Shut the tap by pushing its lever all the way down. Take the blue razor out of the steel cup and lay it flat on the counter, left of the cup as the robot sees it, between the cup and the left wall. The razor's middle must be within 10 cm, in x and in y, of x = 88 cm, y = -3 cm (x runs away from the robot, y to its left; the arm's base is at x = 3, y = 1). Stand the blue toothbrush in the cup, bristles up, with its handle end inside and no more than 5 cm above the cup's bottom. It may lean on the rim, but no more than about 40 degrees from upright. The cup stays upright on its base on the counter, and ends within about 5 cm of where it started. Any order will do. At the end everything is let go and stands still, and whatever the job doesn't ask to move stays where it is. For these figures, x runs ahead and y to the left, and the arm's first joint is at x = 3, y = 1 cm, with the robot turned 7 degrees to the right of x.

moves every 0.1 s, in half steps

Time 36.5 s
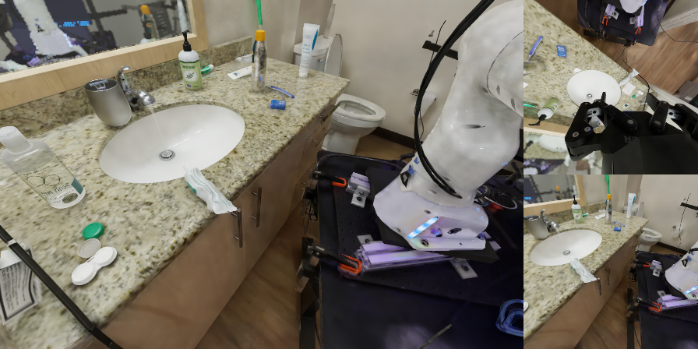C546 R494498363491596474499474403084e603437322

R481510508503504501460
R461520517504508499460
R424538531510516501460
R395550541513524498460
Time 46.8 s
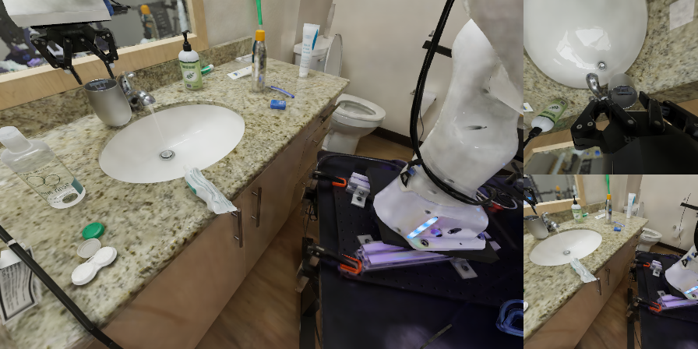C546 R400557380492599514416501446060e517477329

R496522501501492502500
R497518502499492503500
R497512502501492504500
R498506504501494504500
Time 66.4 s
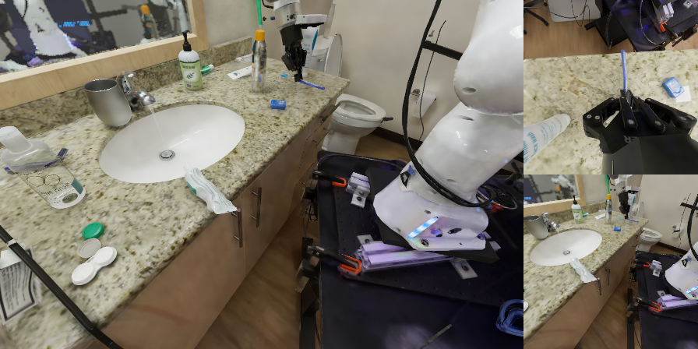C546 R537574449528590468434494425008e561461371

R457332483511500509493
R441334472517500515493
R432342463522500519493
R420356452524502522493
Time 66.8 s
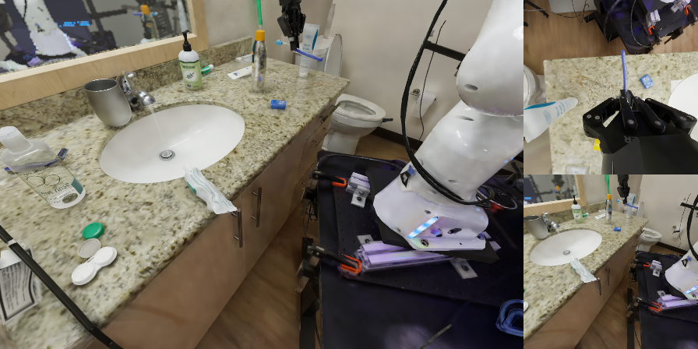C546 R528548447520595476436494424008e564451360

R411368442527504526493
R399384435529506526493
R388396433532508527493
R377412430532508527493
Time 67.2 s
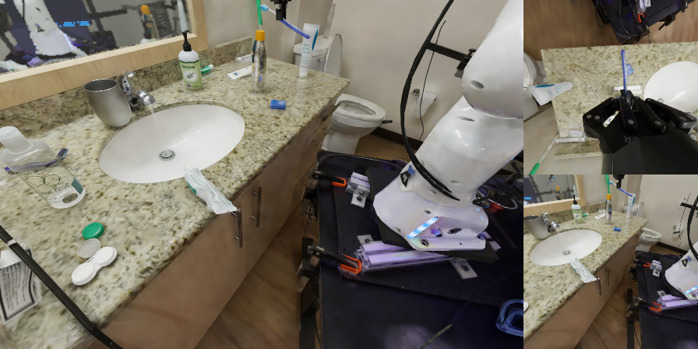C546 R512528439506599488437495423008e570442346

R370424428530508528493
R363438428530508528493
R360446427530508528493
R356458428529510529493
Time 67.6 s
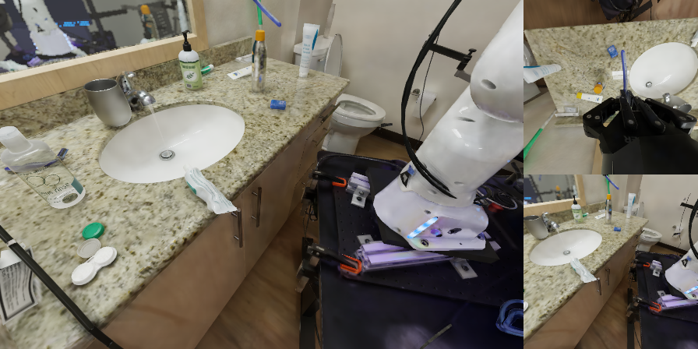C546 R491516428492600503437497423008e573438334

R352464428529510529493
R349474428528508532493
R348482430528508532493
R349490432529508529493
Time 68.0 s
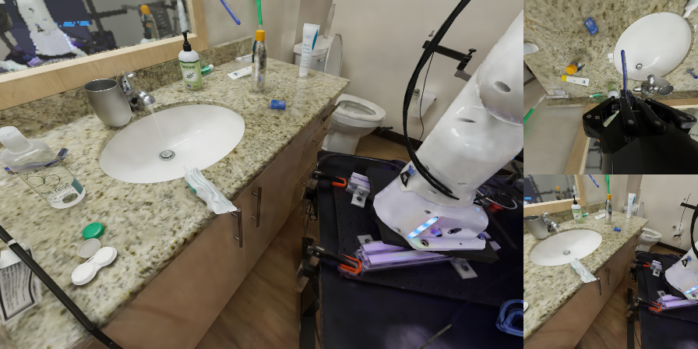C546 R470511417478596515436497423008e574437329

R349496435530508528493
R345504437529508529493
R339510439529506529493
R334522442527506530493
